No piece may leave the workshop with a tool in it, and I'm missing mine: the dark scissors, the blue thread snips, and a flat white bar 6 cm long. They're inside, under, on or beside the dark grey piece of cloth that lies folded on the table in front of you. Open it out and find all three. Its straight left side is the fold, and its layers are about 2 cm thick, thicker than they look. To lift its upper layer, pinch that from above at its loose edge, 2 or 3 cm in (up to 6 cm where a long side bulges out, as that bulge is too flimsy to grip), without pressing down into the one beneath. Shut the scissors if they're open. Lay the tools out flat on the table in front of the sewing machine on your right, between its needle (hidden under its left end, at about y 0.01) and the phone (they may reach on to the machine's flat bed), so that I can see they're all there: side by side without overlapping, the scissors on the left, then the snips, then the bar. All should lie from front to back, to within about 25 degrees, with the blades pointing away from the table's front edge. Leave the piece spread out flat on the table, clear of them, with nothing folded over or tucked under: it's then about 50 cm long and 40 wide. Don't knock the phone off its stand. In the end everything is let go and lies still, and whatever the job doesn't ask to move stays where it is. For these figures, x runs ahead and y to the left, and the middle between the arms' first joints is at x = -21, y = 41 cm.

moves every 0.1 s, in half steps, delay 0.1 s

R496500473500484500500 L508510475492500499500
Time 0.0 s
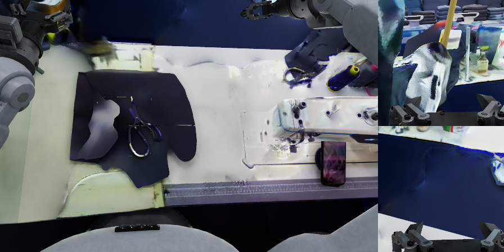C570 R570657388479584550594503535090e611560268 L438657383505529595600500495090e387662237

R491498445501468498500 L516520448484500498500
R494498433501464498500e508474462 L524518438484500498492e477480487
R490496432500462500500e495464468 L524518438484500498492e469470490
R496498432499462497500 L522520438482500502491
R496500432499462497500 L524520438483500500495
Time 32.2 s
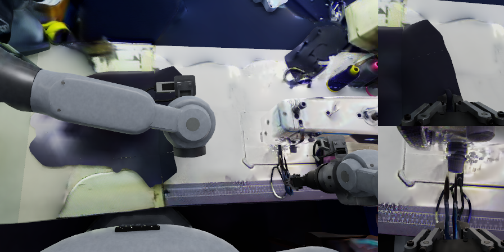C570 R605698274498600505599502515021e606538240 L530686320514591539598482507009e429608301

R572522509501512496490 L522566500497500507492
R561534519501506498490 L515558499498500506492
R549542528 L513548499
R530538522 L509544499
R516530513 L509546499
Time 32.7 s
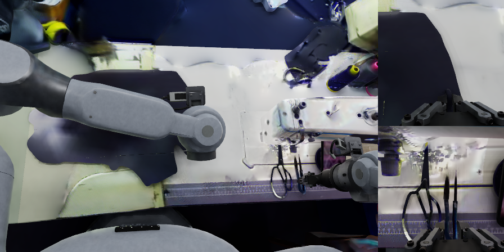C570 R620706277498600505600502507021e613545242 L535701320510592538599486507009e438614301

R509516505501500498514 L505528498499500502526
R507506505501500498510 L501512496499500502526
R505500504501498498508 L501502498500500500521
R506500502 L500502500500500500506
R506500502
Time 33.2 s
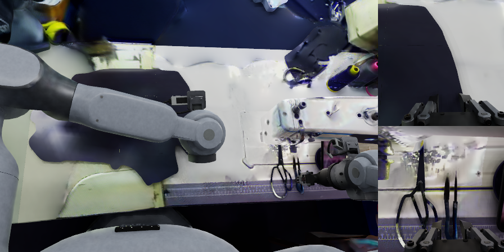C570 R621709278498600505600501507030e615548244 L536706320510592538599486507033e440617301

R506500502
R506500502
R503476499 L494478489
R500452496 L489452479
R494428487 L484424470
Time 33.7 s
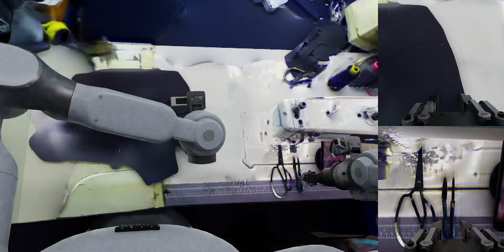C570 R622706278499600505600500508030e613546243 L535704318509592538599487507033e439616301

R489418479 L477414465
R491450484 L485446479
R494486493 L498480493
R493500495
R496500499
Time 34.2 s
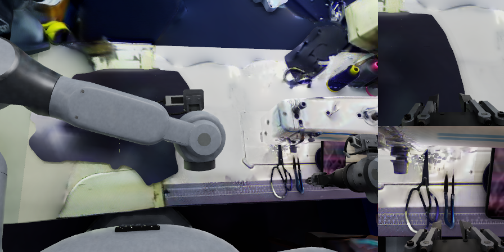C570 R621694275500600506600500508030e604536238 L532691314510592538599486507033e434609301

R496500499
R496500499
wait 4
R471498508502498501500 L472496500
R442498516502494501500 L444490500
R427496521502490501500 L431486501
R430498520502490501500 L436486499
R429498517502492501500 L436486499e433468480
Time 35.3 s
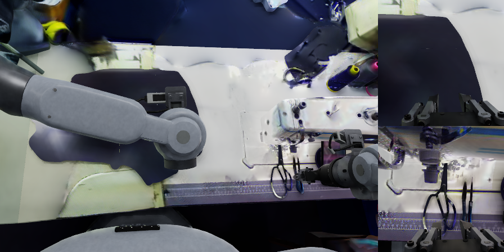C570 R611694278499600507599501511030e603535238 L523690314509592538599487507033e426608300

R429498517502492501500 L435486501e434464477
R428498519502490501506 L433486502
R430498520502490501506 L432490499
R429498517502490501505 L432490497
R429500517500490500500 L432490497
